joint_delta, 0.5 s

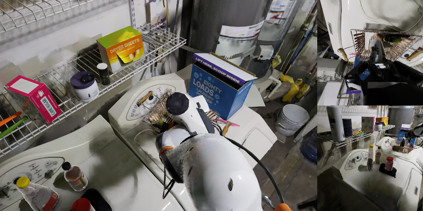R joints -31 4 -15 -127 -33 159 53, 446 -477 197, 18 -50 -85, 94 35 -1, 42. Camera 138 -9 908, 48 -45 -75, -68 -73 0

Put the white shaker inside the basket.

R541613380527192661792460
